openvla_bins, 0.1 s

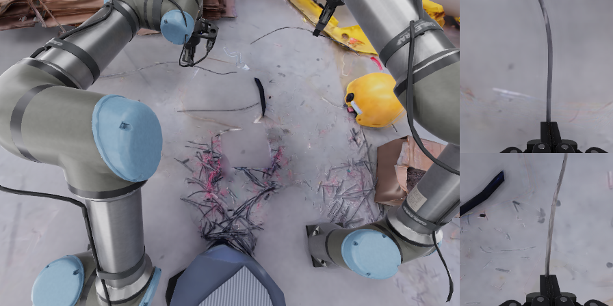R 317 -441 709, -7 32 94, 43 -84 32, 3. L -159 -365 790, -17 30 94, -18 93 -33, 3. Camera 758, 6 -32 -94

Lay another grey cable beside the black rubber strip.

128 128 128 128 128 128 0 135 132 141 128 133 126 0
